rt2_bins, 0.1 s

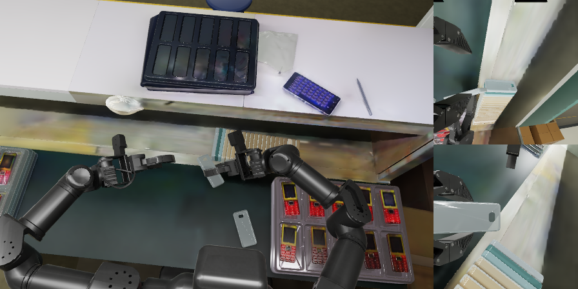R 463 73 81, 6 65 -75, 57 -64 -51, 60. L 459 241 141, 40 -63 -67, 7 -71 70, 76. Camera 59 33 1245, 41 2 -91, 10 -99 2

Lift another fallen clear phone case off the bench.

0 130 135 130 134 136 114 149 121 119 132 129 129 131 160
